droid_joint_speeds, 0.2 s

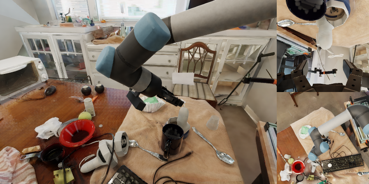R joints -169 -61 78 -62 -121 -33, 491 106 218, -50 -62 -60, 81 -57 -9, 62. Camera 383 529 502, 45 -72 -52, -85 -53 -1

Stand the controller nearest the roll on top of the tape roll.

[0.00, 0.00, 0.00, 0.00, 0.00, 0.00, 0.27]
